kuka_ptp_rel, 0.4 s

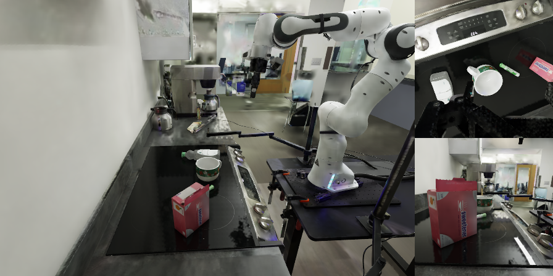R joints -4 -37 -16 -135 6 104 -4, 371 -95 416, 15 23 -96, 24 94 26, 89. Camera 621 831 649, -4 -91 -42, -100 5 0

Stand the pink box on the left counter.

PTP_REL {A1 7.08, A2 4.93, A3 2.84, A4 -3.81, A5 0.68, A6 12.31, A7 -7.87}
